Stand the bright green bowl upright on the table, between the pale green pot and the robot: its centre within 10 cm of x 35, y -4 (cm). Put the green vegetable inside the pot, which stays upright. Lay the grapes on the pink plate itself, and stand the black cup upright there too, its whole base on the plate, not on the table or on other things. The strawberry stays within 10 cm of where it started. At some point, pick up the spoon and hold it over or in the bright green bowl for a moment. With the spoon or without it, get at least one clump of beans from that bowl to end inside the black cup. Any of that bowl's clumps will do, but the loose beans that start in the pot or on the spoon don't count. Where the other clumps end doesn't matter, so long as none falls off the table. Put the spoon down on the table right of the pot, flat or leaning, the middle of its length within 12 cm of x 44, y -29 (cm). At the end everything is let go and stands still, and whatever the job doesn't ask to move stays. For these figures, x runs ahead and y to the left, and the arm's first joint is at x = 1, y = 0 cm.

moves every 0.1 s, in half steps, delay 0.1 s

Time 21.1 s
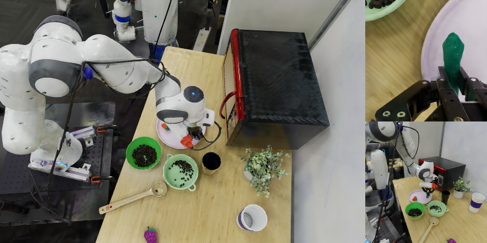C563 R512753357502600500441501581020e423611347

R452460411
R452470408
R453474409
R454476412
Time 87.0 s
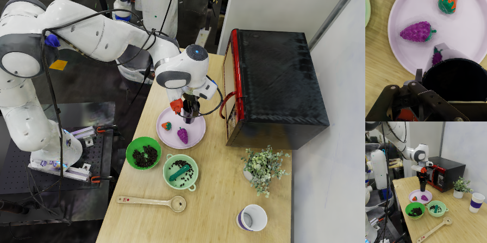C563 R508726379496600500474499597076e409603355

R480548530499502492490
R490554515499502492490
R499542507499504492490
R503538505501504493490
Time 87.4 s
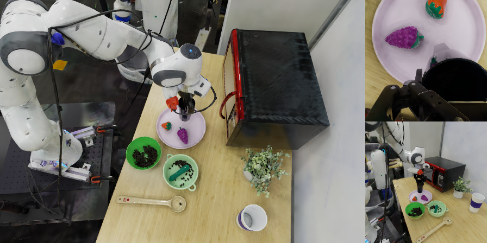C563 R505732384496600499473500596076e409603357

R505532507502504491490
R505524509502504491490
R504522511504504493490
R504520511504504493490
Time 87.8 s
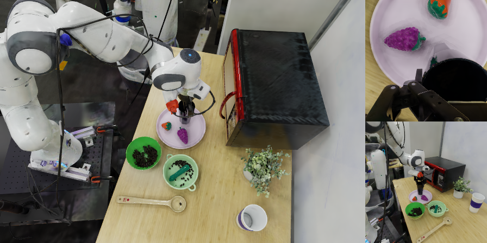C563 R505738383497600498473501596076e412605359

R504518511504504493490
R504514511504504493490
R502514510505504494490
R504514508506504492490
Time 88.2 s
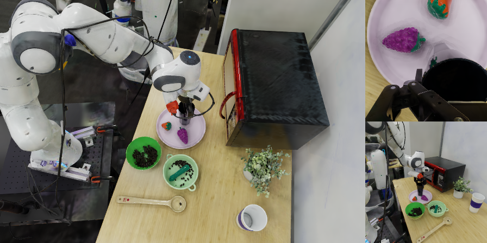C563 R505740383497600498473501596076e413606360

R505514509506504492490
R504510508504504493490
R504504508504502493490
R504504508504502493490
